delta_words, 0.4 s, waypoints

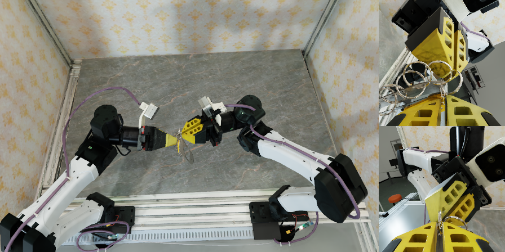R -23 646 328, -94 -7 -33, -34 20 92, 3. L -58 657 314, 99 6 -8, 1 -88 -48, 3. Camera 975, -2 88 48, 100 2 0

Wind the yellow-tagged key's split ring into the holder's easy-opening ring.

R right 3 down 5 away 4 tipaway 5 cw 7 tipleft 1 close 3 L left 3 down 2 away 6 tipnear 8 ccw 7 tipleft 4 close 3
